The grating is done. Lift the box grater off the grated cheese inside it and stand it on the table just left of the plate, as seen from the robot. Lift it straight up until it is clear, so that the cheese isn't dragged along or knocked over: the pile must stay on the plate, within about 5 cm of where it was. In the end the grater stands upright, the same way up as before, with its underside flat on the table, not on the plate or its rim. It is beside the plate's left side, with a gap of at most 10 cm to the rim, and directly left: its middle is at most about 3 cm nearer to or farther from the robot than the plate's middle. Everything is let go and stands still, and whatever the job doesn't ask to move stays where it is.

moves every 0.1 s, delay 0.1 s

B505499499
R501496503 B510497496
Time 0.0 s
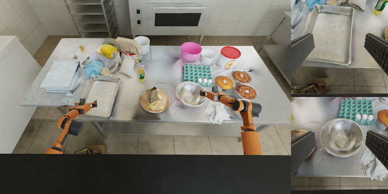C555 R597693393499566575600503499072e601651255 L400703381499564577600499501073e395654240 E500554

R501497503 B514496494
R501498501 B518494493
R502498501 B519494492
R502498502 B519493492
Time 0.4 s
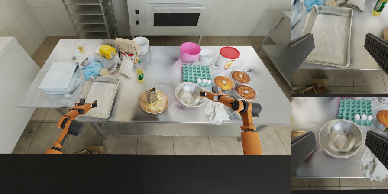C555 R597693393499566575600503499072e600651255 L400703381499564577600499501073e395654240 E500554

R501498501 B519493492
B519493492
B519494491
B519494491
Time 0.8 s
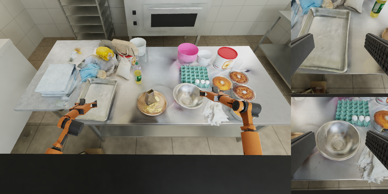C555 R597693393499566575600503499072e600651255 L400703381499564577600499501073e395654240 E500554

B519494492
B519494492
B519493492
B519493492
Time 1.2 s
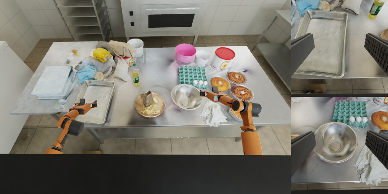C555 R597693393499566575600503499072e600651255 L400703381499564577600499501073e395654240 E500554

B519493491
B519493492
B519494492
B519494492
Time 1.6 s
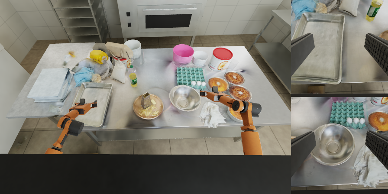C555 R597693393499566575600503499072e600651255 L400703381499564577600499501073e395654240 E500554

B519494492
B519493492
B519493491
B519493491
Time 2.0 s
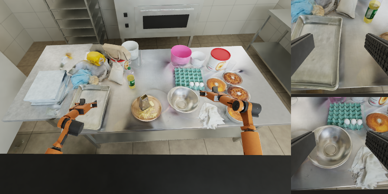C555 R597693393499566575600503499072e600651255 L400703381499564577600499501073e395654240 E500554

B519493491
B519494492
B519494492
B519494492
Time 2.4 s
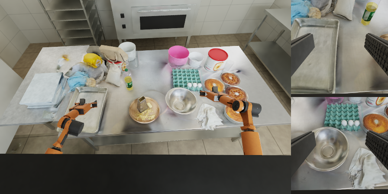C555 R597693393499566575600503499072e600651255 L400703381499564577600499501073e395654240 E500554

B519493492
B519493492
B519493492
B519493491
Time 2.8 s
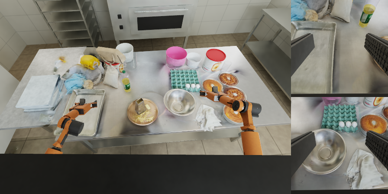C555 R597693393499566575600503499072e600651255 L400703381499564577600499501073e395654240 E500554

B519494491
B519494492
B519494492
B518494492
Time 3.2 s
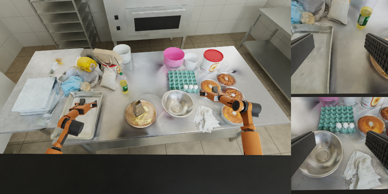C555 R597693393499566575600503499072e600651255 L400703381499564577600499501073e395654240 E500554

B519493492
B519493491
B519493491
B519493492
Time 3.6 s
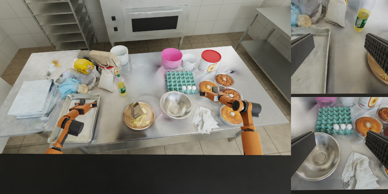C555 R597693393499566575600503499072e600651255 L400703381499564577600499501073e395654240 E500554

B519494492
B519494492
B519494492
B519494492
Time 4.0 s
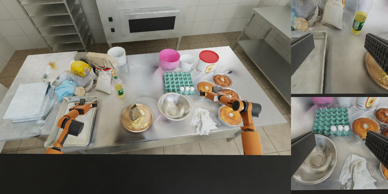C555 R597693393499566575600503499072e600651255 L400703381499564577600499501073e395654240 E500554

B519493492
B519493492
B519493491
B519494491
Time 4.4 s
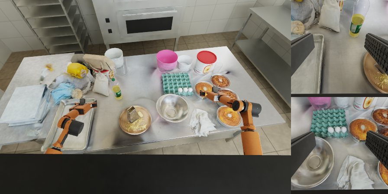C555 R597693393499566575600503499072e600651255 L400703381499564577600499501073e395654240 E500554

B519494492
B519494492
B519494492
B519493492
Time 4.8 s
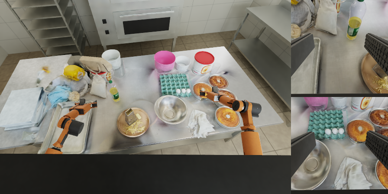C555 R597693393499566575600503499072e600651255 L400703381499564577600499501073e395654240 E500554

B519493491
B519493491
B519493492
B519494492
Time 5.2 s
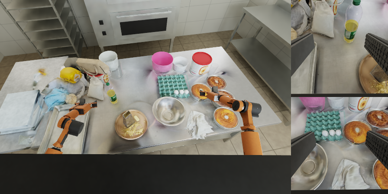C555 R597693393499566575600503499072e600651255 L400703381499564577600499501073e395654240 E500554

B519494492
B519494492
B519494492
B519494491
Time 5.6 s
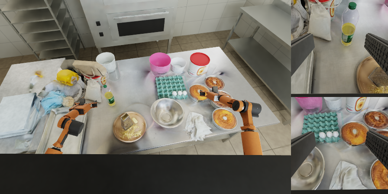C555 R597693393499566575600503499072e600651255 L400703381499564577600499501073e395654240 E500554

B519493491
B519493491
B519493492
B519494492
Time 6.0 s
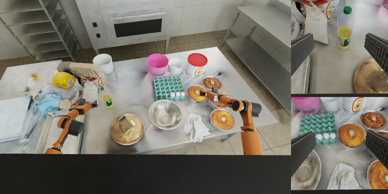C555 R597693393499566575600503499072e600651255 L400703381499564577600499501073e395654240 E500554

B519494492
B515495494
B510496496
B505498498
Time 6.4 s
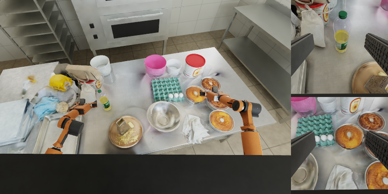C555 R597693393499566575600503499072e600651254 L400703381499564577600499501073e395654240 E500554

hold
hold
hold
L509503496499504500500
L518505492498508501500
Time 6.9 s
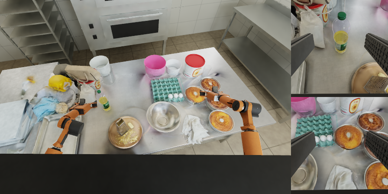C555 R597693393499566575600503499072e600651255 L401703380500564577600500500073e394654240 E500554

L529512485496514502500
L539517481494518502500
L541521479494519502500
L541522480494520503500
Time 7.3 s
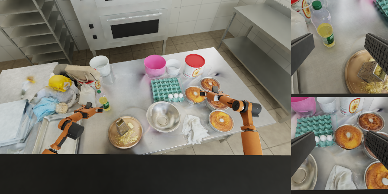C555 R597693393499566575600503499072e600651255 L415708374515569571598501478073e385652240 E500554

L539524480494520503500
L538526482494520502500
L536530482494520502500
L534531484494520503500
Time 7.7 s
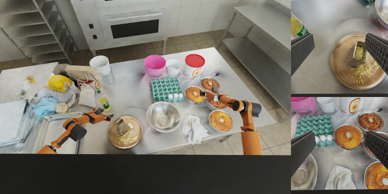C555 R597693393499566575600503499072e600651255 L432720365532576557586502450073e375649248 E500554

L527528487495517502500
L521525490496514501500
L514518494497510501500
L508511497498506501500
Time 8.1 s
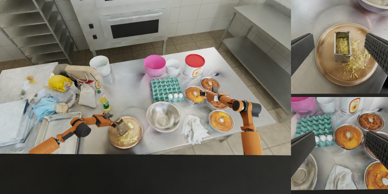C555 R597693393499566575600503499072e600651255 L443731360541580543572500431073e370645259 E500554

L503505499
hold
hold
hold
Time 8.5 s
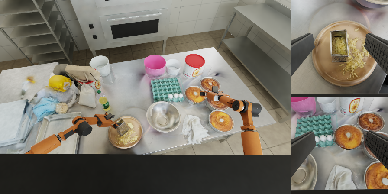C555 R597693393499566575600503499072e600651255 L444733359542581540569499428073e370645262 E500554

L500510500500499500500
L499520499500498500500
L502530501500497500500
L505537504500496500500
L507530505
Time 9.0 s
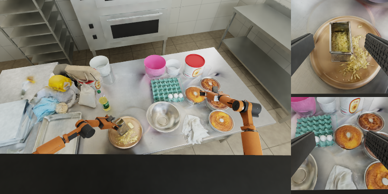C555 R597693393499566575600503499072e600651255 L444743359541581541572500430073e374646263 E500554

L506522505
L504515504
L503510502
L501504501
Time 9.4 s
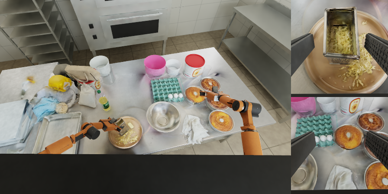C555 R597693393499566575600503499072e600651255 L445753361540581542573500431073e381647265 E500554

hold
hold
hold
L501500500500500500486
L501500500500500500486
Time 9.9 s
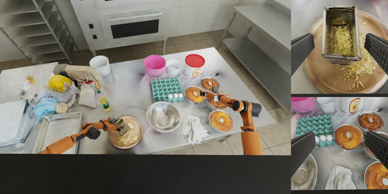C555 R597693393499566575600503499072e600651255 L446753361540581542573500431071e382647266 E500554

L501500499500500500465
L501500499500500500476
L500500500500500500486
L500501500500500500490
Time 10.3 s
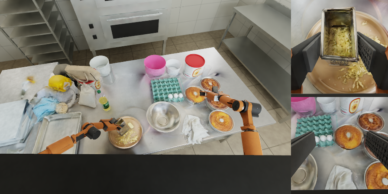C555 R597693393499566575600503499072e600651255 L446753361540581542573500431045e382647266 E500554

L500500500500500500490
L500500500500500500490
L500496500
L500490500
L500479500
L499470500
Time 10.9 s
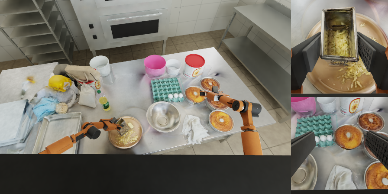C555 R597693393499566575600503499072e600651255 L447750361540581542572499431045e381647265 E500554

L499462500
L499458500
L499456499
L499456500
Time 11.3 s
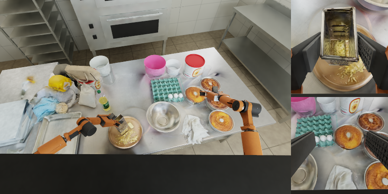C555 R597693393499566575600503499072e600651255 L447733361541581542572499431045e375647262 E500554

L499464500
L499472500
L499486500
L499496500
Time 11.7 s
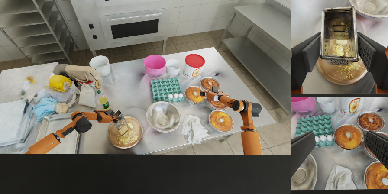C555 R597693393499566575600503499072e600651255 L447719360540581542572499431045e371645261 E500554

L500500500
hold
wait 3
L491500498500496500490
L482500497500493500490
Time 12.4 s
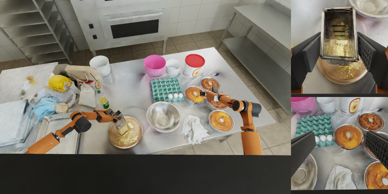C555 R597693393499566575600503499072e600651255 L446719361540581543573500432045e371645260 E500554

L467502493500488500490
L455502491500483500490
L449505489500481500490
L448506489500480500490
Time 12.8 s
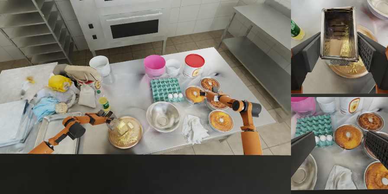C555 R597693393499566575600503499072e600651255 L430719358530581550586500449045e370647249 E500554

L449512488500480500490
L451518489500480500490
L461530491499480500490
L469540493499480500490
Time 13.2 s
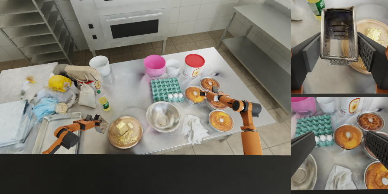C555 R597693393499566575600503499072e600651255 L409725354514581557597499477045e376650234 E500554

L483545495500483500490
L492547497500486500490
L498539499500493500490
L500529501
